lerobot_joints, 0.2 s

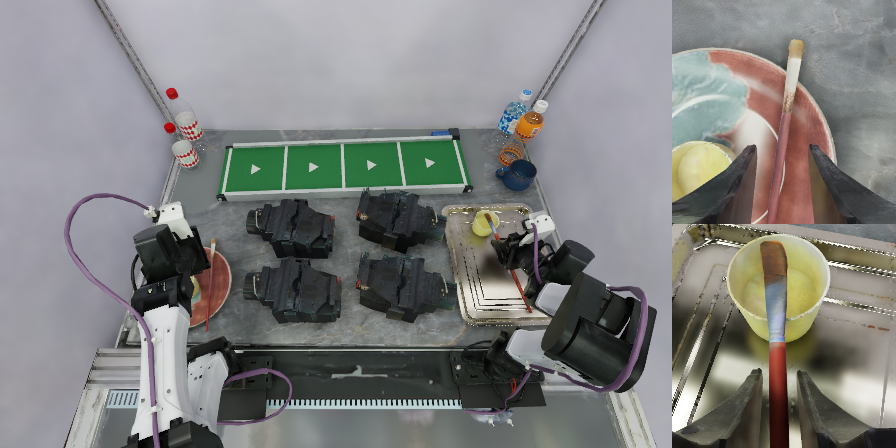R joints -37 78 12 37 -46 -21, 294 -373 50, 91 24 -33, 24 -97 -1, 19. L joints 18 44 33 -27 3 2, 245 378 133, 76 20 -62, 26 -97 0, 27. Camera -104 34 853, 50 2 -87, -2 -100 -3
{"right_j1.pos": -36.7, "right_j2.pos": 78.0, "right_j3.pos": 12.0, "right_j4.pos": 37.1, "right_j5.pos": -46.4, "right_j6.pos": -21.1, "right_grip.pos": 23, "left_j1.pos": 18.1, "left_j2.pos": 44.4, "left_j3.pos": 32.9, "left_j4.pos": -26.6, "left_j5.pos": 2.9, "left_j6.pos": 2.3, "left_grip.pos": 32}

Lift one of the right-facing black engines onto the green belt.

{"right_j1.pos": -36.8, "right_j2.pos": 75.4, "right_j3.pos": 14.6, "right_j4.pos": 29.3, "right_j5.pos": -46.6, "right_j6.pos": -21.1, "right_grip.pos": 23, "left_j1.pos": 18.1, "left_j2.pos": 44.4, "left_j3.pos": 32.9, "left_j4.pos": -26.6, "left_j5.pos": 2.9, "left_j6.pos": 2.3, "left_grip.pos": 33}
